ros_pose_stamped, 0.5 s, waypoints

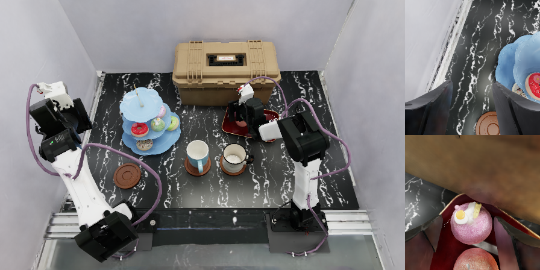R 488 -112 45, 87 34 -35, 37 -93 0, 64. L 277 443 286, 84 27 -48, 31 -95 1, 49. Camera -184 20 947, 51 2 -86, -1 -100 -3
right_pose: {position: {x: 0.4881, y: -0.1120, z: 0.0446}, orientation: {x: -0.808, y: -0.152, z: -0.559, w: 0.108}}
right_gripper: {position: 0.0638}
left_pose: {position: {x: 0.2768, y: 0.4431, z: 0.2858}, orientation: {x: -0.849, y: -0.135, z: -0.505, w: 0.076}}
left_gripper: {position: 0.0492}

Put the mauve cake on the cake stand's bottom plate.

right_pose: {position: {x: 0.4866, y: -0.1141, z: 0.0344}, orientation: {x: -0.807, y: -0.155, z: -0.559, w: 0.109}}
right_gripper: {position: 0.0642}
left_pose: {position: {x: 0.2772, y: 0.4433, z: 0.2853}, orientation: {x: -0.848, y: -0.131, z: -0.509, w: 0.076}}
left_gripper: {position: 0.0501}
